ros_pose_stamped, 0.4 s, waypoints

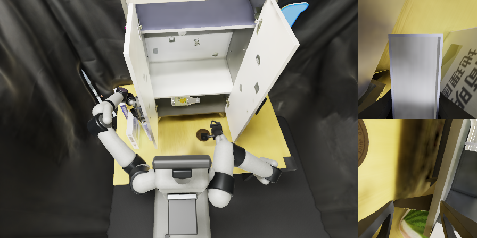R 421 -226 121, 87 15 -47, 44 19 88, 56. L 430 227 216, -22 -12 -97, -47 88 0, 34. Camera -176 11 1321, 48 -1 -88, -3 -100 -1
right_pose: {position: {x: 0.4213, y: -0.2257, z: 0.1208}, orientation: {x: 0.514, y: 0.685, z: 0.377, w: 0.353}}
right_gripper: {position: 0.0556}
left_pose: {position: {x: 0.4304, y: 0.2272, z: 0.2156}, orientation: {x: 0.240, y: -0.962, z: 0.031, w: 0.124}}
left_gripper: {position: 0.0343}

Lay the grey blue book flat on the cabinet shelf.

right_pose: {position: {x: 0.4229, y: -0.2238, z: 0.1258}, orientation: {x: 0.511, y: 0.682, z: 0.382, w: 0.356}}
right_gripper: {position: 0.0562}
left_pose: {position: {x: 0.4298, y: 0.2273, z: 0.2390}, orientation: {x: 0.237, y: -0.963, z: 0.033, w: 0.123}}
left_gripper: {position: 0.0000}
